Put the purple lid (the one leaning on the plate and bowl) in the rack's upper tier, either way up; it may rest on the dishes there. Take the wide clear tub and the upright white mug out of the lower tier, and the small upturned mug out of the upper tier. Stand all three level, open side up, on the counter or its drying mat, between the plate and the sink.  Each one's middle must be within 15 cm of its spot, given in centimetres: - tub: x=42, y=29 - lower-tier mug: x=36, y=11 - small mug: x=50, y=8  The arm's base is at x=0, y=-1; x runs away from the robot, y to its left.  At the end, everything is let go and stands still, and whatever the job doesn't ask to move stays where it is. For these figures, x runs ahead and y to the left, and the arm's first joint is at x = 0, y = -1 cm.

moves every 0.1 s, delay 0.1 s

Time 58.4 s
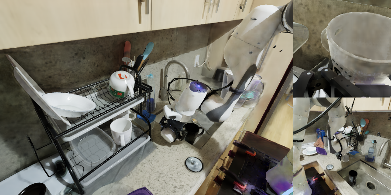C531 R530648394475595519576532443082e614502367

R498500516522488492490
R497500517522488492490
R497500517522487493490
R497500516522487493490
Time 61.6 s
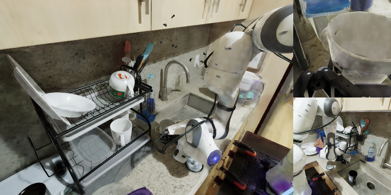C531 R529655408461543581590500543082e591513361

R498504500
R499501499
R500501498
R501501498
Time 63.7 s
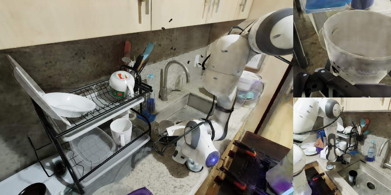C531 R529657409461543581590500543088e590515362

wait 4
R506492487
R512486475
R517479465
R516478472
R515475469500502504500
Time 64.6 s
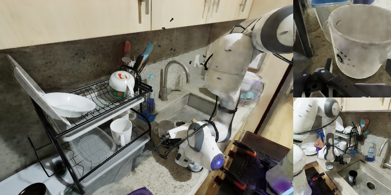C531 R530657402460545580589500545088e591513360

R514475466498503506500
R514475462496503508500
R510478458493503512492
R507480455490503516492
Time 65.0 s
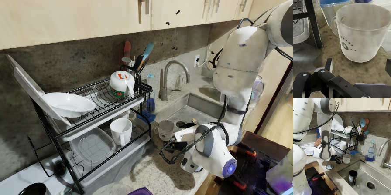C531 R533653393459546578589505544088e593509355

R505484468491503513495
R504486467489503514500
R502488464487504516500
R502489472490503512500
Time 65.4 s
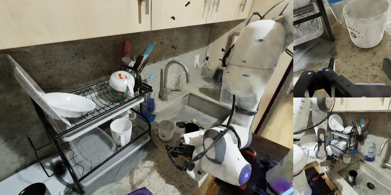C531 R533649379452548573587524542080e597504349

R501489468489502514492
R500489464487503516492
R499488458484503519491
R498487454483502520500
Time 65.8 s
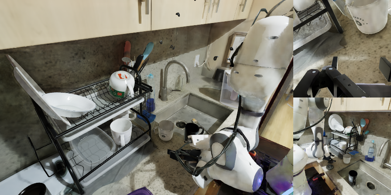C531 R533648369446550568583542536071e598502346

R497486453483501521494
R497486454483501521500
R496486454483501521492
R496486455483501522500
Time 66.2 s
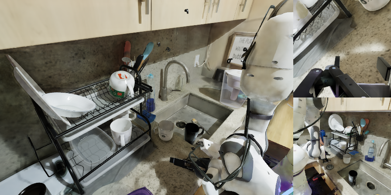C531 R533647356438551560575561526065e600501342

R495485456484501523493
R495485455484501523500
R495486454484501523492
R495488453483501523500
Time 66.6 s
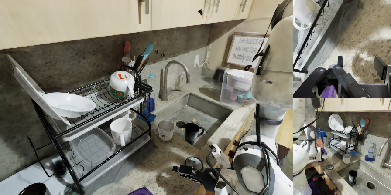C531 R532644340427546551559580511056e600500338

R495491452483502522493
R496494451482502522500
R496496451482503521492
R496497451482503520500
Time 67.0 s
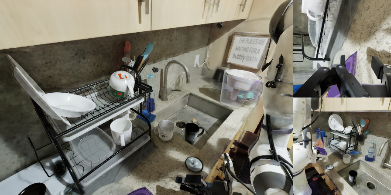C531 R530640326418537543539592495048e596502334

R497500466488503514500
R493502468488504514500
R490504471488505514500
R489504473489505512500
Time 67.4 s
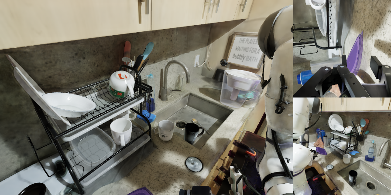C531 R529638314412529538523596481044e590507331

R486510478491504510500e470530488
R484513486493504508500e472529490
R483513492495504507500
R483513494496503506500
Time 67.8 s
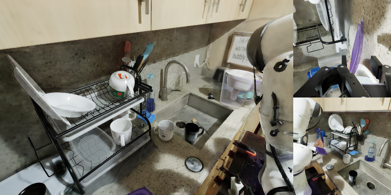C531 R526639307410524536513595471044e584512329

R485512495497503506500
R487511496498503505500
R488510496498502505500
R489509496498502505500
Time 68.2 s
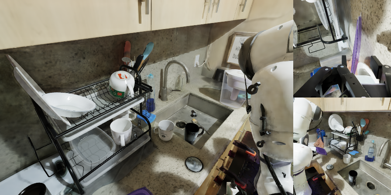C531 R523642306409521536509594467044e580517328

R489509497498502505500
R491508498499502504500
R493506499500502503500
R495505499
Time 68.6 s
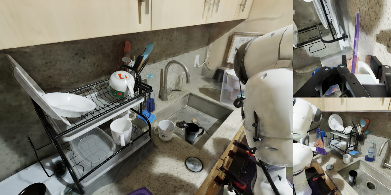C531 R521643305409520536506593464044e577520328

R496503500
R497502500
R497502501
R498503500
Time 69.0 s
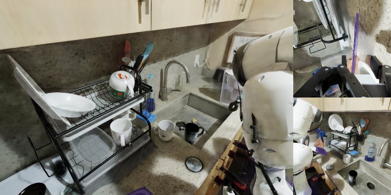C531 R520643305409519537505593464044e576521327

R499503500
R500502500
hold
hold
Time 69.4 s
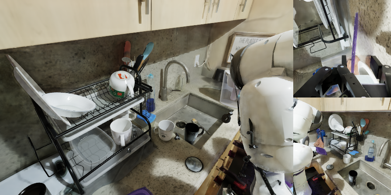C531 R519644304409517537503593465044e575523327

R500499502
R500498502
R500498501
hold
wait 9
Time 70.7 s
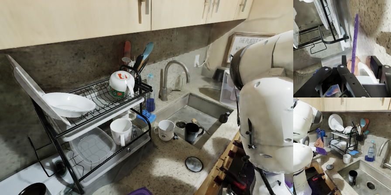C531 R519644305409517538503594465044e575523327

hold
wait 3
R492503504
R485504506501501499500
R479506508
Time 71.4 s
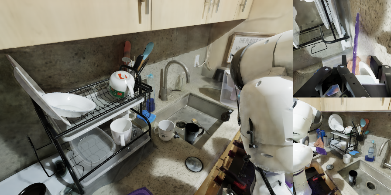C531 R519644305409517538503593465044e575522327

R480506507
R480506506
R482507504
R482507504501499499500
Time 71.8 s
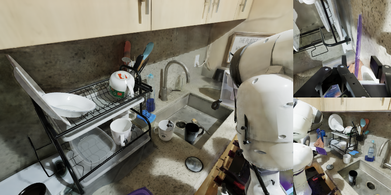C531 R515644307410517540502593464044e575522327

R483507504
R484507503
R484508503
R485508503
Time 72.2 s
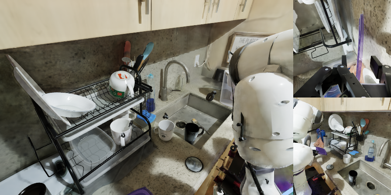C531 R512644308410517541501593464044e575523328

R487508502
R489508501
R492508500
R493508500
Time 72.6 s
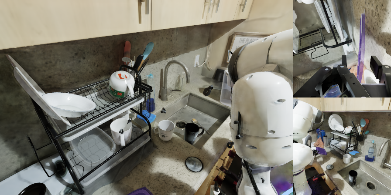C531 R510644309410517541501593464044e575523329

R494508500
R494508500
R495508500
R497507500
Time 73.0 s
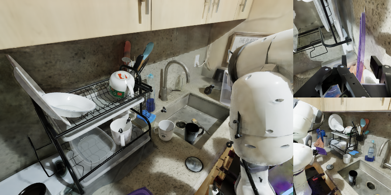C531 R509645309410517540502594465044e575523329

R499506499
R500504499
R500502499
hold
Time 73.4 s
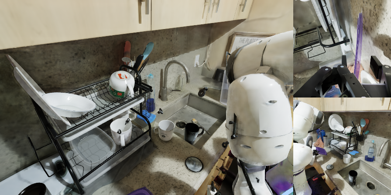C531 R508647309410518540503594465044e574524330

hold
R500498500
R500498500
R501498500
R501498500
R501498500
R501498500
R501498500
R501498500
R501498500
R501498500
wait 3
R501499500500501501460
R501499500500501501460
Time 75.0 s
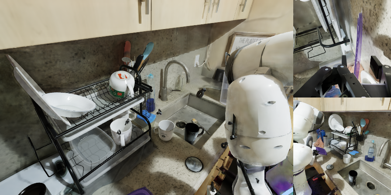C531 R508646309410517540503594465043e574525330

R501500500500500500460
R502501500500500500469
R502501500500500500479
R501501500500500500488
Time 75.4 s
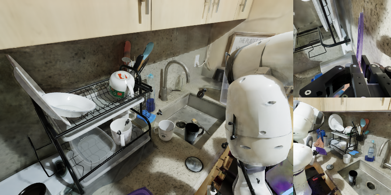C531 R508646309410517540502594465009e574525330

R500501500500501500495
R500501500500501500495
R500501500500501500495
hold
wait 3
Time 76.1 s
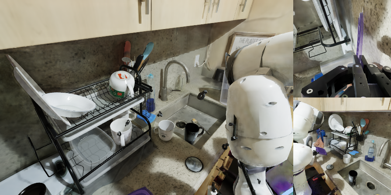C531 R508646309410517540502594466006e574525329

R499486501
R498470501
R498452504501500500495
R498437509503499499495
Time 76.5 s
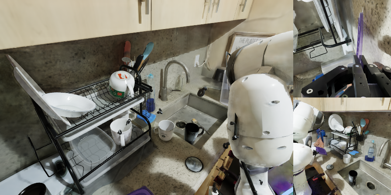C531 R508644308411516542501594465006e575522329

R500426518506498498495
R503419525509497497495
R506415530512497497495
R508414532514497496495
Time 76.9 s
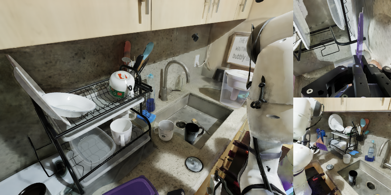C531 R506629310411516543501594467006e585511331

R510414533514497497495
R511414532515497497495
R512435525512497498495
R512436525512498498495
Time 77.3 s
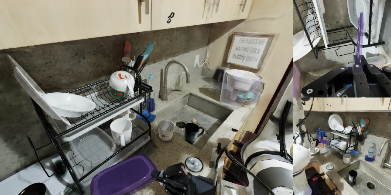C531 R505605318411514544505597477006e614493325

R512435527513499498495
R511429531514499497495
R510422534514500497495
R510419535515500497495
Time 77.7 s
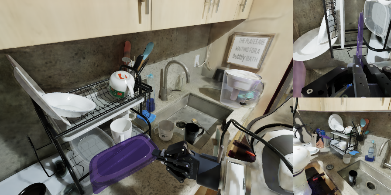C531 R506588324411512544507599487006e636489318

R511419536515500497495
R506425540516500497495
R499430544517500496495
R490446545516499496495
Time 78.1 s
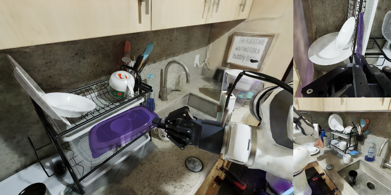C531 R506568332412508546508600497006e655491312

R482461544515499495495
R477474543514499494495
R481487531510499494495
R477495530509499494495
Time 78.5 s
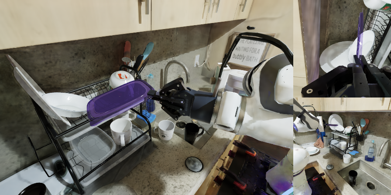C531 R503551346412502548509599512006e658492311

R472500532509498494495
R467501538510498494495
R472502532508499495495
R470503534509500495495
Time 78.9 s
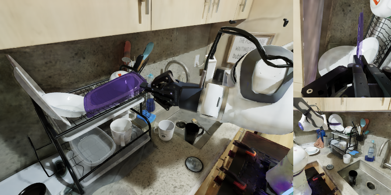C531 R497550354412501548511598519006e652490314

R467504534510499495495
R464503538511499496495
R471504532508499496495
R470506534508500496495
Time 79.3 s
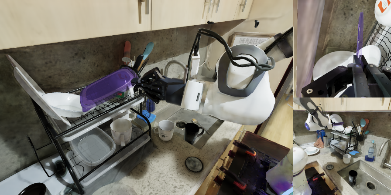C531 R490550362412499548513596525006e643489319

R468506535509499496495
R467505537510499496495
R472506532509499496495
R476513526507499497495
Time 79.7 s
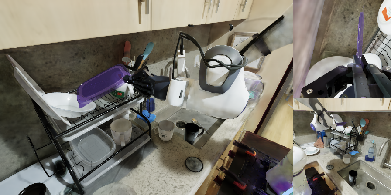C531 R482551371412498548515594531006e634488325

R481517519505499497495
R485518516505499498495
R488516514504499498495
R490513513504499498495
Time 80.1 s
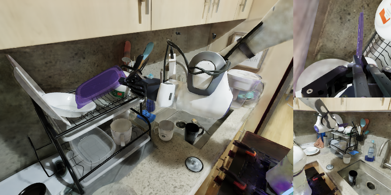C531 R477556375413498548516593533005e627489330

R492511512504499498495
R493508512504499498495
R493508511504499498495
R493508511504499498495
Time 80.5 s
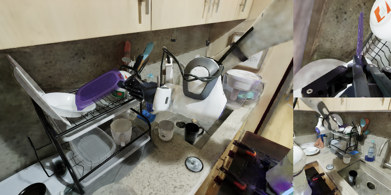C531 R476559377413498549516593534005e624490333

R494507511504499498495
R495505510504499498495
R496503509504499498495
R497500508504499498495
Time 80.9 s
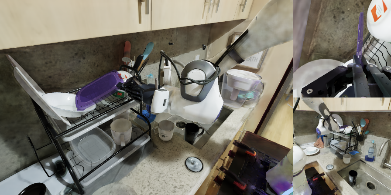C531 R475561378413498549517593534005e622490334

R498499507504499499495
R498499507504498499495
R498500507503498499495
R499500506
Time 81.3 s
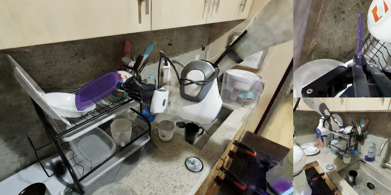C531 R474561378412497548517592536005e622490334

R499500504
hold
hold
hold
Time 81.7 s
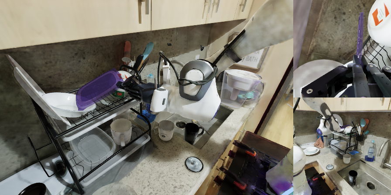C531 R474561380412497548517591537005e621490335

hold
hold
R500501499500500499521
R500501499500500499521
R500501500500500499519
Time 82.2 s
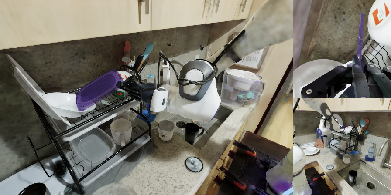C531 R474561380412497547517591537012e621491335

R500501500500500499510
hold
hold
hold
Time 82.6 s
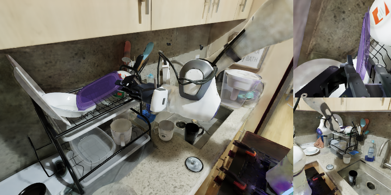C531 R474561380412498547518591537026e621490335

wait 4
R514500494
R527500486
R540499480
R540497480
R544496474497502503500
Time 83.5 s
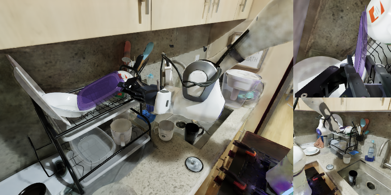C531 R477563377412499547519590538026e624490333

R546497469494503505500
R549499465491504506500
R541498472493503506500
R539502472489505508500
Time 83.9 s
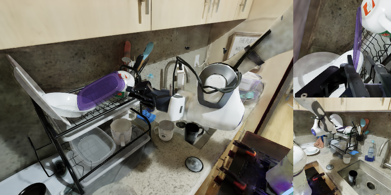C531 R486564369412501548520592533026e631488327

R537507471485508510500
R531507475486507510500
R525512480484508511500
R519515489481509512500
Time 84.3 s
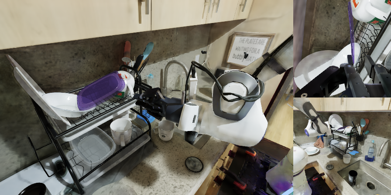C531 R493567360415504552516597520026e636488322

R513520496478511513500
R507525499477512513500
R502529502476512512500
R497532503475512512500
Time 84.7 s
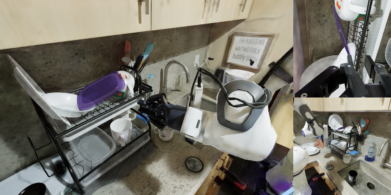C531 R496572357419507559507600498026e635488322

R493531504475512512500
R491530504475512512500
R491530504475512512505
R492530503475512512505
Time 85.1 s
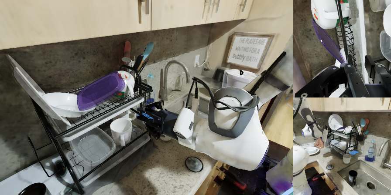C531 R494580358424514563498597476026e629489325

R492530503475513512500
R493530503475513512500
R493530502475513512500
R493530502475512511500
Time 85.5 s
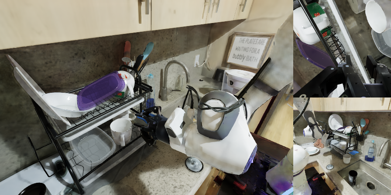C531 R491589359429523566483586451031e621490329

R493531502475512511500
R493531503474512510500
R493532504474512510500
R493533505474512510500
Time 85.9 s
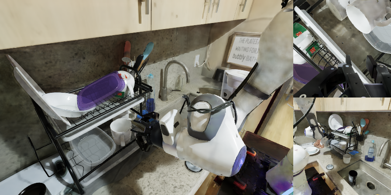C531 R489596359432532566469569435031e615492333

R493534506474512510505
R493535505474512510505
R491535506473513509505
R490534506473513509500
